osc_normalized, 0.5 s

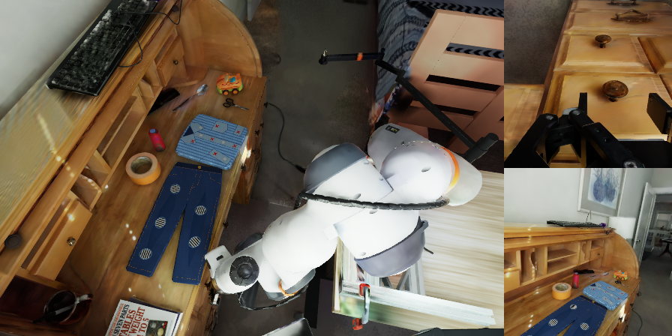R 478 292 74, 33 -3 -94, 3 100 -2, 63. Camera 315 458 1109, 11 -52 -85, -98 -20 0

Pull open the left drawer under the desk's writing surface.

[0.016, -0.001, -0.050, 0.000, 0.000, 0.000, -0.43]
